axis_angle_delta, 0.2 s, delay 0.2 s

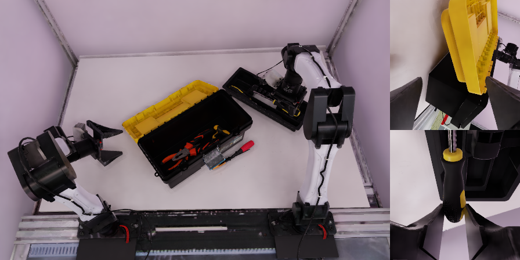R 381 -328 90, -2 -1 -100, 78 -63 -1, 29. L 277 297 74, 60 -67 -43, 44 -17 88, 88. Camera -199 -9 956, 51 3 -86, -1 -100 -4

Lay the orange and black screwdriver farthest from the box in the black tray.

right position: -0.2 0.0 -2.3; rotation: 0.02 -0.83 0.55 1.1; gripper: 0.0
left position: 0.0 0.0 0.0; gripper: 8.8
